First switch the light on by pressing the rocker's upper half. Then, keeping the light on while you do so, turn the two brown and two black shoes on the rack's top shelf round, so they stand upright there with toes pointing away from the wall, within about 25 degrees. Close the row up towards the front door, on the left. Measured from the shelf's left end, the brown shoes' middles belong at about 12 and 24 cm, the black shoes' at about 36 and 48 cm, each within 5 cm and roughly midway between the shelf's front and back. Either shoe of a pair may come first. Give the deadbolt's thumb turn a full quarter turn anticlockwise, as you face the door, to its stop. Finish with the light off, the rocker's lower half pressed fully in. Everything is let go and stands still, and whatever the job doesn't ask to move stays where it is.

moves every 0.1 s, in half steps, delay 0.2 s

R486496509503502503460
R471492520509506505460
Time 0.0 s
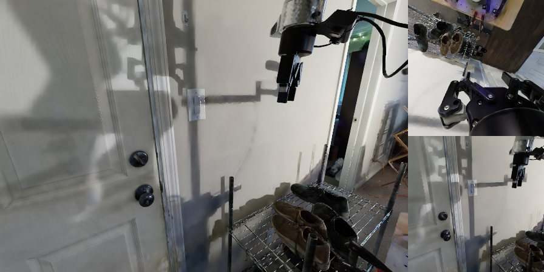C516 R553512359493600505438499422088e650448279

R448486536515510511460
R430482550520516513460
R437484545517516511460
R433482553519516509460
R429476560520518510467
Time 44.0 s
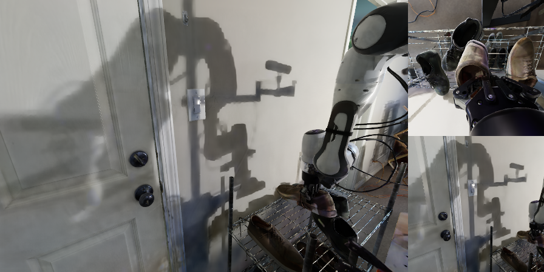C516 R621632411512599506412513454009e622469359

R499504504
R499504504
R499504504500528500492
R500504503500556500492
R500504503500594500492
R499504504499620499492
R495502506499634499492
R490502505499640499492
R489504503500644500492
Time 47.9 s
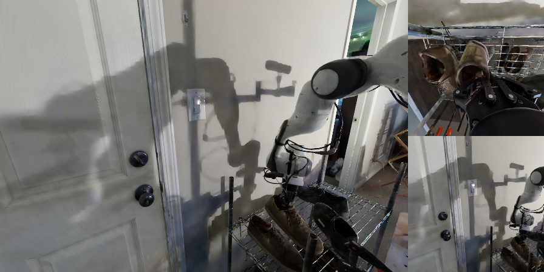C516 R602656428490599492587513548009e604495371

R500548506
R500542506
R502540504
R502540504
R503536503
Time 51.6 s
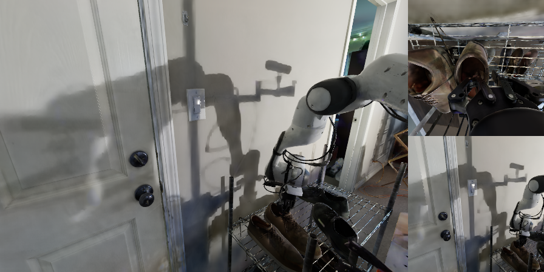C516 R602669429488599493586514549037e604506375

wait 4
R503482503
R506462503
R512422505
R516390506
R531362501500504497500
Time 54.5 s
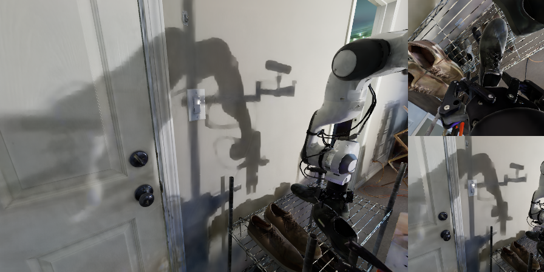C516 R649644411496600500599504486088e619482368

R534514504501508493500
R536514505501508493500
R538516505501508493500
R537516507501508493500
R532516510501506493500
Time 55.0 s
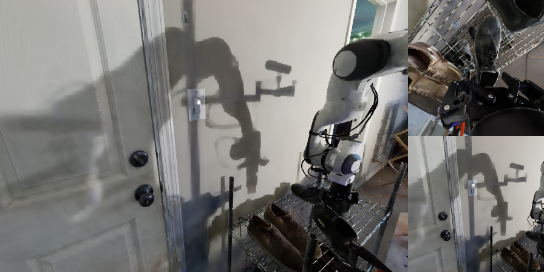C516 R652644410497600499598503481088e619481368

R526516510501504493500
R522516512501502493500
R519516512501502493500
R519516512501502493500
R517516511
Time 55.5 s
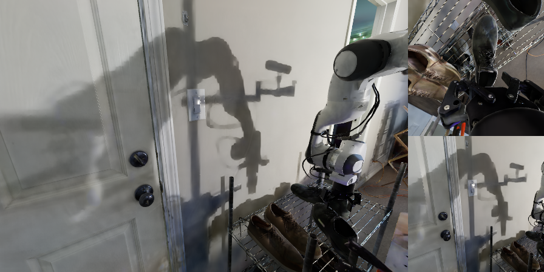C516 R654644409497600500598503478088e620482369

R513514512
R506512514
R503506514
R502502510
R502498504
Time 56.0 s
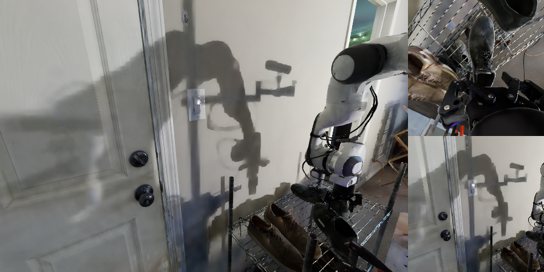C516 R656646410500600500597500478088e620484370

hold
R497496497
R497496497
R497496497
R497496497
R497496497
R497496497
R497496497
R497496497
R496512499499494501500
R496530499499490501500
R494548500499486501500
R496564502499486501500
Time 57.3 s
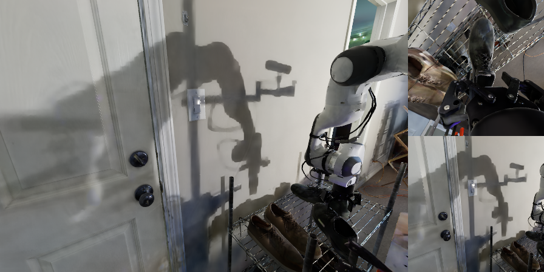C516 R656647411500600500597500478088e620485371

R502574507500488500500
R508578510501492499500
R509576511503494500500
R508572510
R506566511
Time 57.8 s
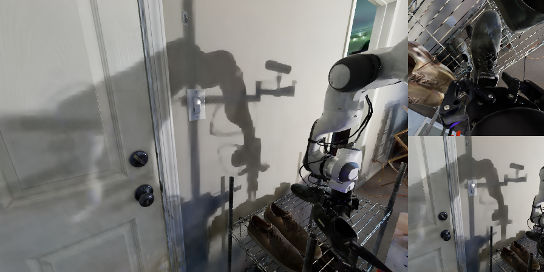C516 R655654410500600498599500483088e622490374

R506560511
R503554511
R502548510
R502540510
R502536507
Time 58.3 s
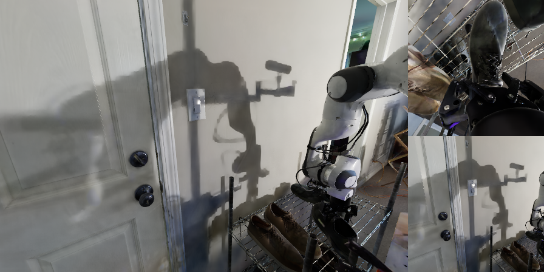C516 R656663410499600498599500484088e625498377

R502534507
R502530507
R502530507
R503530506
R503528506
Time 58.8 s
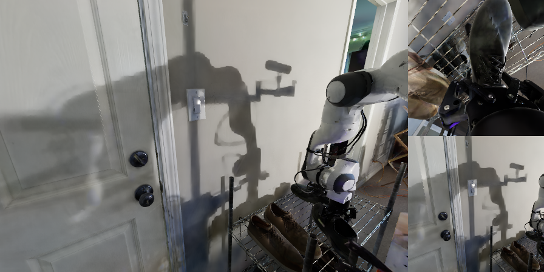C516 R655666410499600498599500484088e625502378

R503526506
R502522504
R502520504
R502518504
R502516504
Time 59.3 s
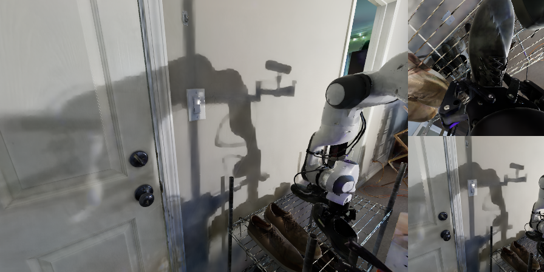C516 R656669411499600499599500484088e626504379

R502514504
R503512503
R501506501501500499460
R499502501501500499460
R497498500500500500460
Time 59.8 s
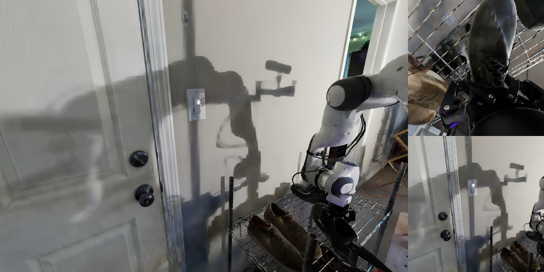C516 R656671411499600500599501485087e627505380

R499498501500500500460
R499498501500500500460
R499498501500500500460
hold
hold
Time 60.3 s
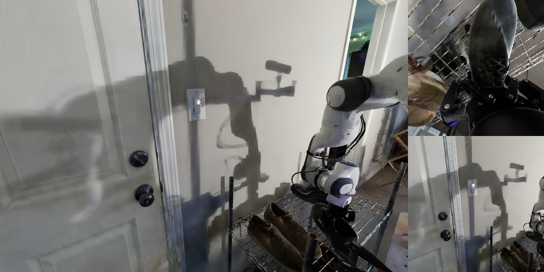C516 R656671411500600500599500485084e627505379

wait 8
R499476501
R499456501
R497414500
R497372500
R496328496
R488346486
R479330476496502504490
R458334475493502505490
R442334480493504505490
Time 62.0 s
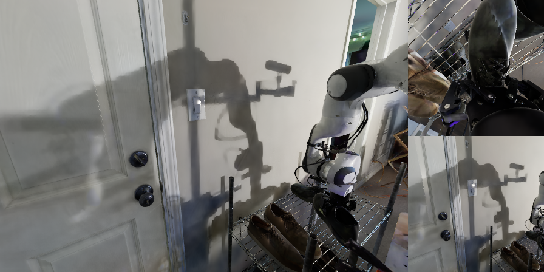C516 R658656416502600503599499486084e623495375

R445368477493504505490
R453408471494504503490
R471444460493502505490
R491466459492504503490
R500474465493504502490
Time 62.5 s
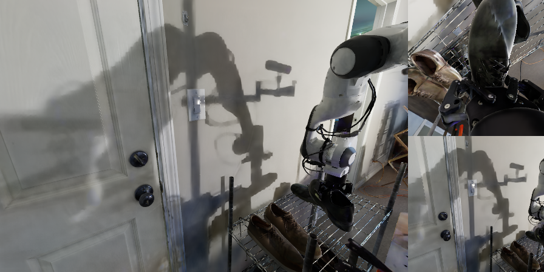C516 R651637418501600503599500486084e615479365

R499472472493504502490
R495472479
R487472488
R486476495
R489486501
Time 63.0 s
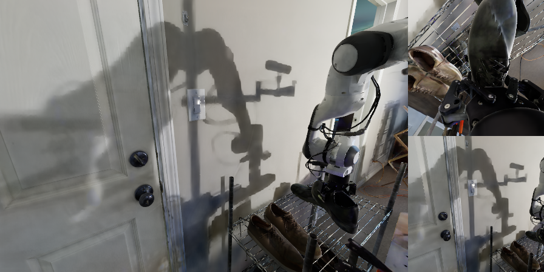C516 R652636414501600500599499484084e615477364

R496496502
R503504503
R507508504
R507508504
R507508504
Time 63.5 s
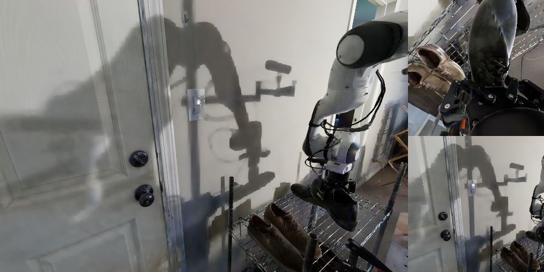C516 R650632413499600500599501484084e615473361

R504508504
R504508504
R504508504
R504508504
R504508504
R503508506
R505506507
R503504508
R502502507
R500500506
hold
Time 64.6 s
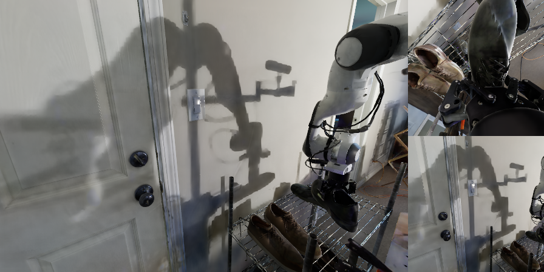C516 R651633413500600499599500484084e614474362

hold
R499500499500468500490
R499500499500438500490
R497500497501396501490
R499498499501368501490
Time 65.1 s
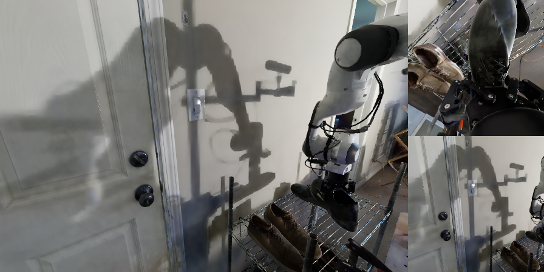C516 R651633414500600499600500491084e615475362

R499494499501352501490
R497488497502344504490
R493484496502342504490
R488480495503340506490
R486476495503340506490
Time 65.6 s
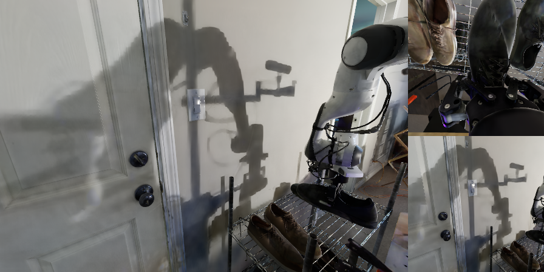C516 R652636414501600498573501569084e623475364

R485472492503340506490
R485470487502340504490
R485468484502340504490
R485470484502340504490
R484470485503340506490
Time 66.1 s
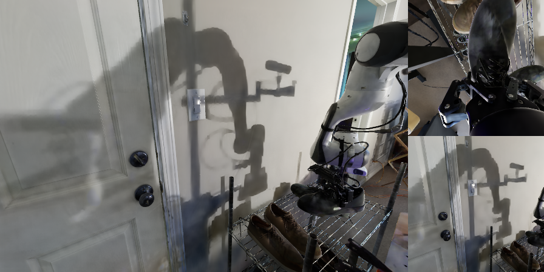C516 R653637416501600498479503598084e633474365

R484470485503338506490
R484470485503338506490e534472471
R485470484503356503490e526472472
R484470485503372503490
R466474496503406503490
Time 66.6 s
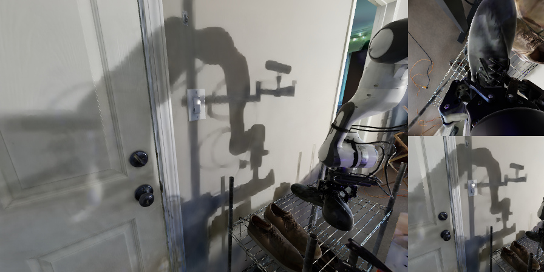C516 R653637415501600498406502533084e642474363

R449476505503436503490
R429480522503450503490
R413484537503454503490
R421486539501462501490
R420494543500462500490
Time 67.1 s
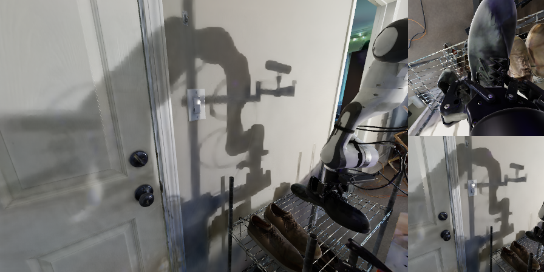C516 R649637416501600499401501485084e644474363

R419502545499460501490
R426508543499460501490
R432536539499466501490
R442562534499470501490
R457564523499476501490
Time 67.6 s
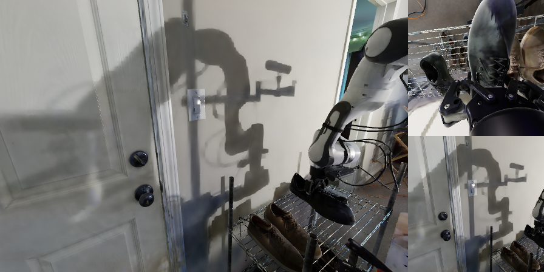C516 R634636425501600501408501462084e638476365

R470580516499482501490
R482590514499488501490
R489572512501490501490
R492578512503492500490
R492576512503492500490
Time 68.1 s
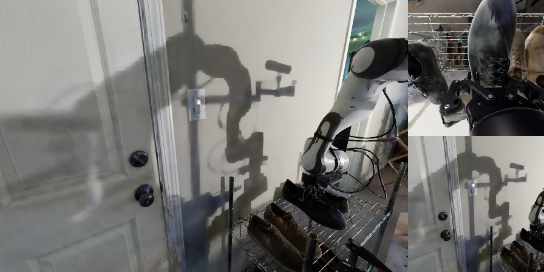C516 R629648427500600499411500454084e636485372

R491562510503492500490
R489558509503492500490
R489552509503494500490
R489546509503494500490
R489532509503494500490
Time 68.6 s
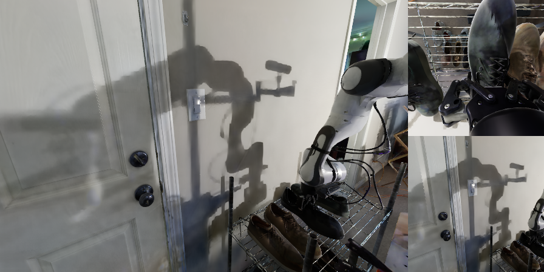C516 R629660427500600498412500453084e636496377

R489528509503494500490
R490522508503494500490
R490520508503494500490
R490520505503494500490
R490516505503494500490
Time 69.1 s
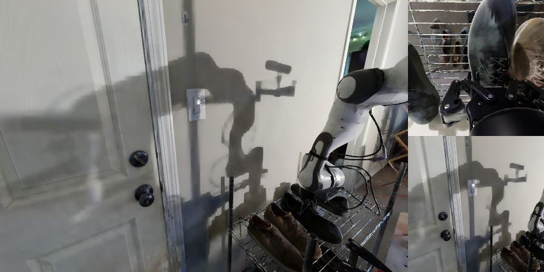C516 R629667428501600498412500453084e635502379

R489516503503494500490
R489516503503494500490
R487512505503494500490
R489508506503494500490
R490504505
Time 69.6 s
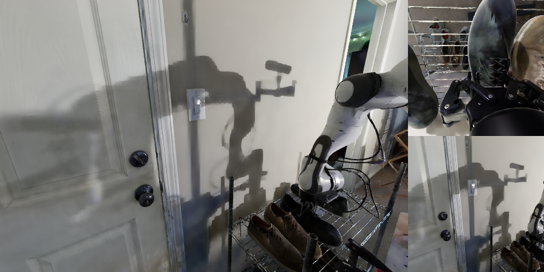C516 R629670428501600499412500453084e635505380

R490502505
R489500503
R490500502
R490500502
R494500500501496501514
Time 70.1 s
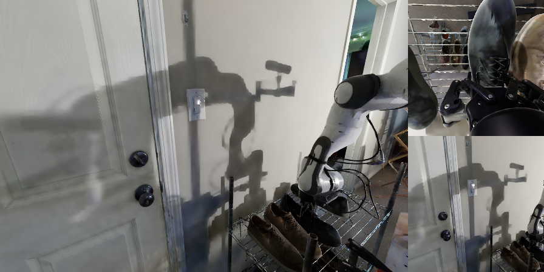C516 R629671428501600499412500452084e635506380

hold
hold
hold
R501500496
R501500496
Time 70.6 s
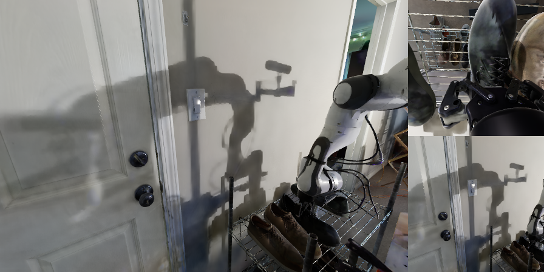C516 R628671429501600500413501450088e634506380

R501500496
R501500496
R500500494
R500500494
R500500494
R500500494
R498500496
R498500496
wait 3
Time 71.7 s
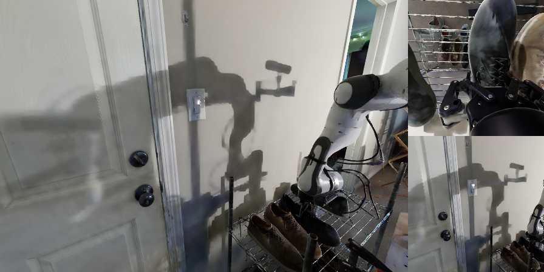C516 R628671429500600500413500451088e635506380

hold
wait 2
R497480497
R498462496
R499424489
R501388484
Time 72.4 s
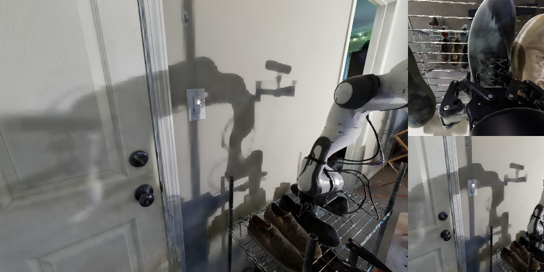C516 R628671428500600500413500451088e635505380

R506352481500506500500
R515330478499510499500
R536354493496524499500
R554384509496538499500
R565430527497548500500
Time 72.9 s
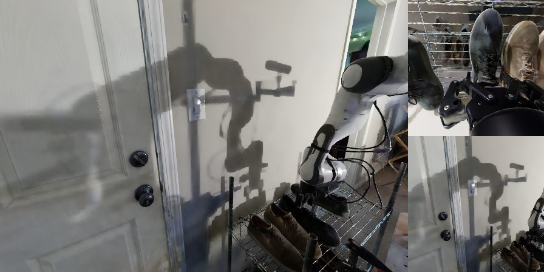C516 R628657428500600502412500452088e635494376

R568468541499554499500
R566492549499556499500
R565502562499558499500
R566506573499558499500
R569514579499558499500
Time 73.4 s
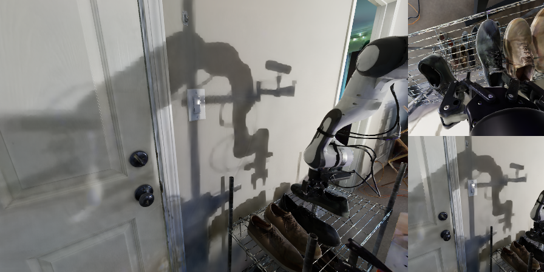C516 R640642433500600500402500479088e640483370

R572518582499558499500
R573522583500558497500
R575522581500558497500
R575520581498556496500
R573518583498556496500
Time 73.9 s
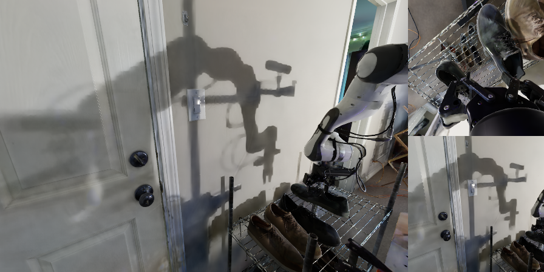C516 R652642443499600500401499513088e644487372

R575516584498556496500
R575516584500558497500
R573518580500554497500
R557518565500542497500
R552516558498536496500
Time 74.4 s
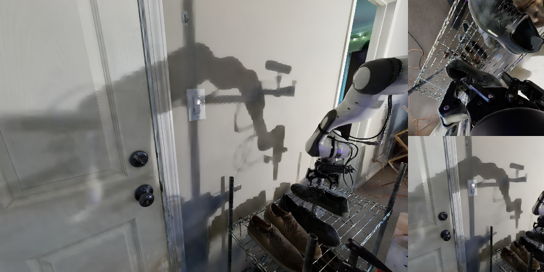C516 R664643455499600500411499545088e646495375

R545514552498534496500
R542512549498532496500
R539510546498528496500
R534510539498522496500
R530508535498520496500
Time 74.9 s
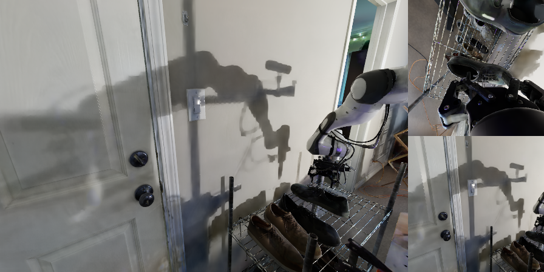C516 R672644462498600500422499562088e647501377

R530508533498518496500
R528508531498518496500
R530508530498518496500
R530508530500518494500
R525506526500514494500
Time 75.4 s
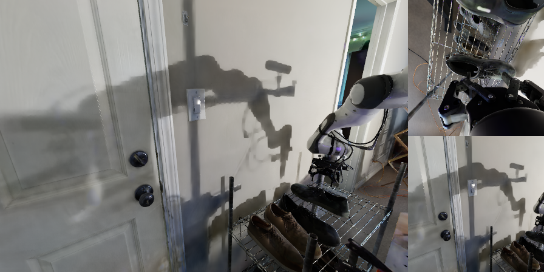C516 R675645465498600500428499569088e648505378

R521506522498538496500
R516506518498564496500
R515504516497600494500
R513504515495624493500
R509504517495638493500
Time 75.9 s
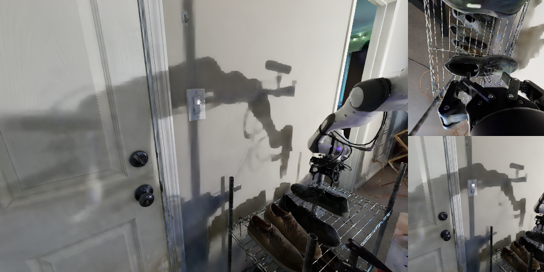C516 R677645467497600501445498583088e648507379

R506504517495644493500
R508504518495646493500
R509502517495646493500
R512502516495630493500
R512502516497616494500
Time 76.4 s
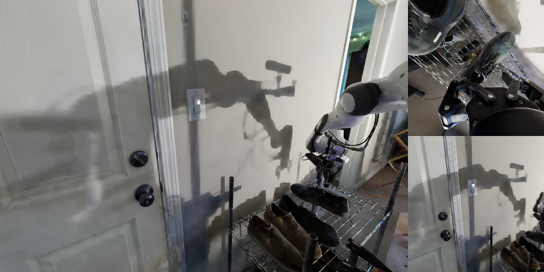C516 R677645467497600500530501595088e641508380

R512502516498576493500
R511502515498542493500e473528505
R511502515498520493500
R509502514498510493500
R509502514498506493500
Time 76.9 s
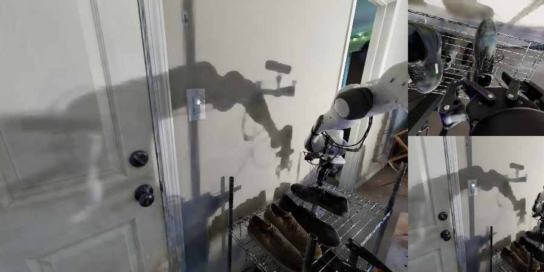C516 R677645467497600501576502565088e637510381

R508502515497506494500
R506502514497504494500
R506502511
R505504507
R503502500
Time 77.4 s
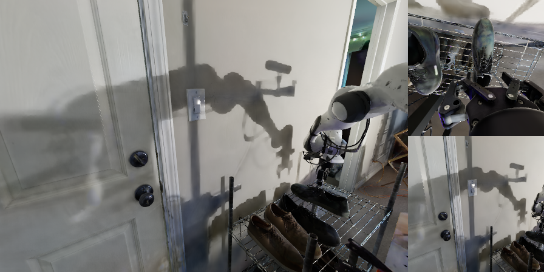C516 R678645468499600500579501562088e635511381

R503500497
R504498496
R503496497
R500496497
R500496497
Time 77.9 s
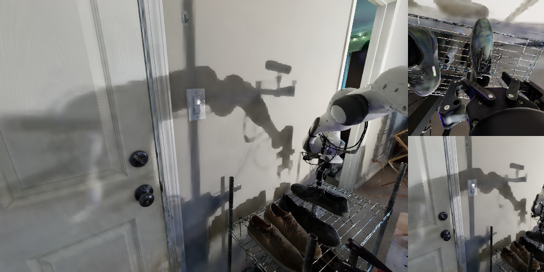C516 R678646469500600500579500562088e634514381

R500496497
R500496497
R500496497
R500496497
R500512503
R500528508
R501546514
R502562518500498500500
R502574515
R502578513
R502574510
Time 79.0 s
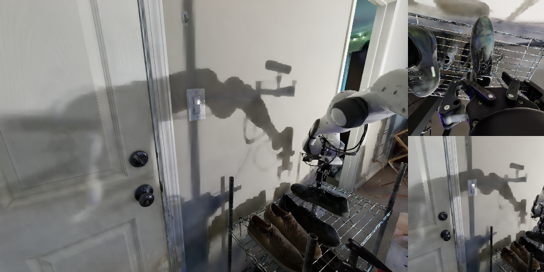C516 R678650469499600499579501562088e635517382

R501566511
R501558511
R501552511
R501548511
R502546513
